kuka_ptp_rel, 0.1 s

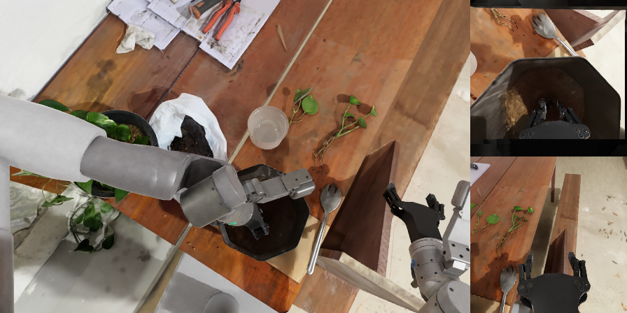R joints -8 21 0 -125 29 62 -10, 463 -239 124, 79 10 -60, 13 -99 1, 72. L joints -79 43 97 -121 -133 42 49, 296 20 84, 10 -33 -94, -69 -71 18, 25. Camera 218 43 751, 26 12 -96, 41 -91 0

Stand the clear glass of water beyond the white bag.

L: PTP_REL {A1 -1.52, A2 2.05, A3 -1.46, A4 -0.83, A5 -0.96, A6 1.25, A7 -1.15}
L: GRIP(25.2)
